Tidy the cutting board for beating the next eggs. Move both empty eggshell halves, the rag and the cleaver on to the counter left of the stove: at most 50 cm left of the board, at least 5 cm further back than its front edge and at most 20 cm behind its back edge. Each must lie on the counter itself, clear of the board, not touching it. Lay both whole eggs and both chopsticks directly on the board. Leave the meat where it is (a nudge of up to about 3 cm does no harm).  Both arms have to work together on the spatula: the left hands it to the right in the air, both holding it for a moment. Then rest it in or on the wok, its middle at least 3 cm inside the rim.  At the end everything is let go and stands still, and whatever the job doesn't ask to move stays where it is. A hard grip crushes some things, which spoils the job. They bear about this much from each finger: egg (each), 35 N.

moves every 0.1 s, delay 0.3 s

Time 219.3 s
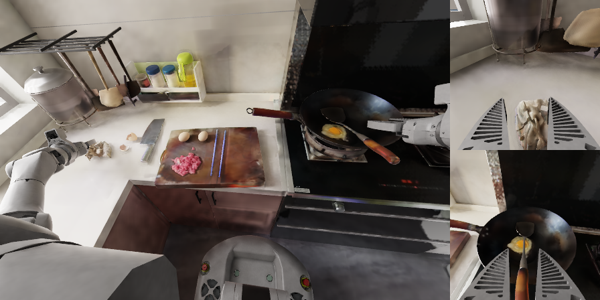C550 R608604355497562579600500503054e618574213 L315651397461556573588500547084e389572265 E509551

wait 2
L504485493501500501500
L508471486
L513468479501501501500
L515468477501501501500
L515468476501501501500
L516467477501501500500
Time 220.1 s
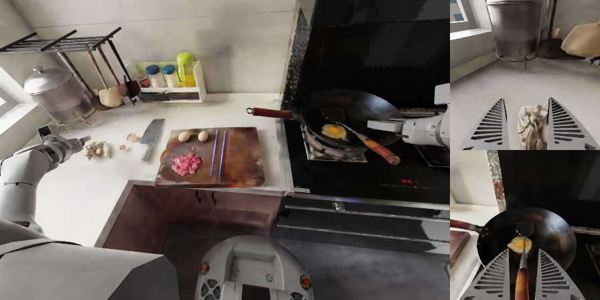C550 R608604355497562579600500503054e618574213 L315642395459553574588500548084e389573258 E509551

L515467477501500500500
L515466478501500501500
L511482486
L507498494
L503503498
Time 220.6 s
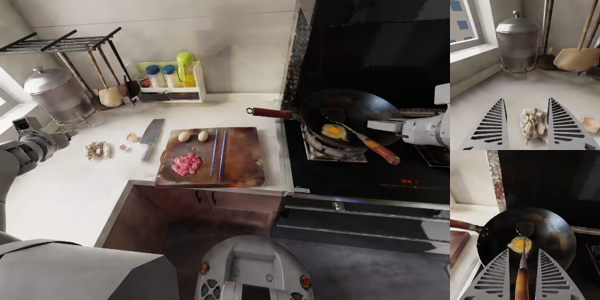C550 R608604355497562579600500503054e618574213 L320622384458549576588500548084e388575242 E509551

L502501499
L502501499
L502501499
hold
hold
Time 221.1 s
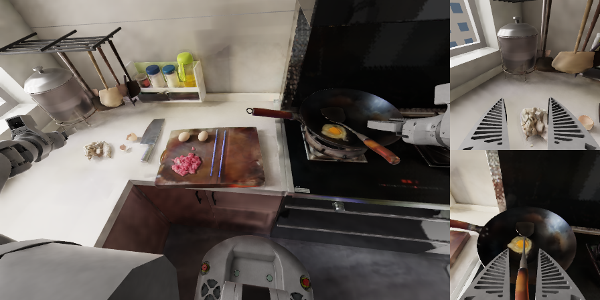C550 R608604355497562579600500503054e618574213 L322619382458549576588501548084e389575238 E509551

hold
hold
hold
hold
hold
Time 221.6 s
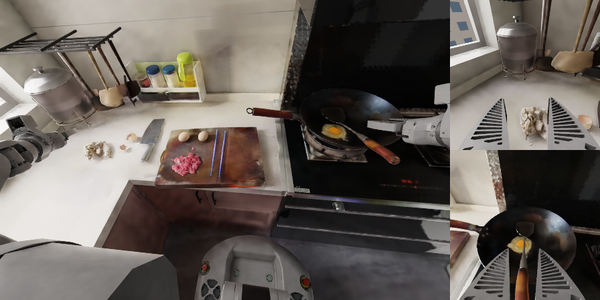C550 R608604355497562579600500503054e618574213 L323619382458549576588500548084e389575238 E509551

hold
hold
hold
hold
hold
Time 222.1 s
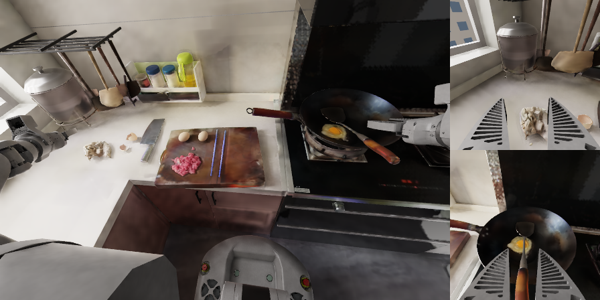C550 R608604355497562579600500503054e618574213 L323619382458549576588500548084e389575238 E509551

hold
hold
hold
hold
hold
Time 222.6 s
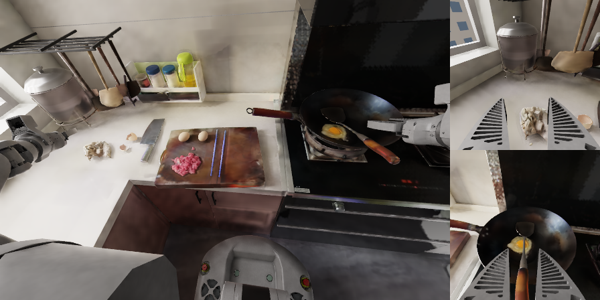C550 R608604355497562579600500503054e618574213 L323619382458549576588500548084e389575238 E509551

done
